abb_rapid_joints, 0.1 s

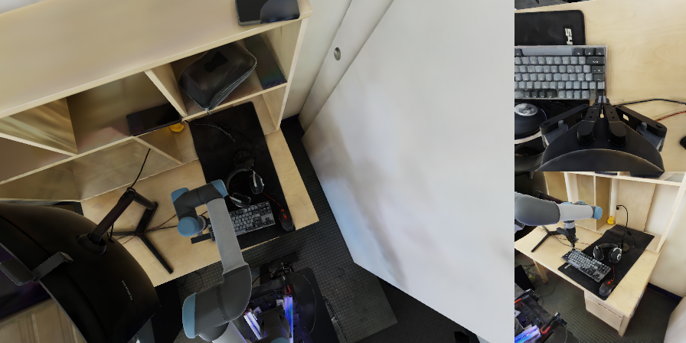R joints -177 -35 53 73 -270 6, 614 162 73, 0 0 -100, 5 100 0, 1. Camera 605 -123 1178, 15 -5 -99, -33 -94 0
MoveAbsJ [-177.3,-35.2,52.7,72.7,-269.8,5.8], vmax, fine, tool0;
g_MoveTo 1.2;

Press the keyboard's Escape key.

MoveAbsJ [-177.3,-35.0,52.7,72.5,-269.8,5.8], vmax, fine, tool0;
g_MoveTo 0.1;
